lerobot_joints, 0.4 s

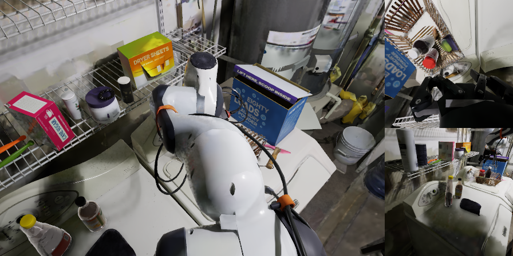R joints -32 19 -6 -94 8 130 -20, 595 -422 240, 26 -11 -96, 35 94 -2, 83. Camera 138 -9 908, 48 -45 -75, -68 -73 0
{"j1.pos": -31.5, "j2.pos": 19.1, "j3.pos": -5.7, "j4.pos": -93.6, "j5.pos": 7.9, "j6.pos": 130.2, "j7.pos": -20.0, "grip.pos": 94}

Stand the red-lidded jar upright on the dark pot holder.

{"j1.pos": -36.8, "j2.pos": 28.9, "j3.pos": -5.0, "j4.pos": -78.2, "j5.pos": 11.2, "j6.pos": 122.2, "j7.pos": -28.2, "grip.pos": 94}
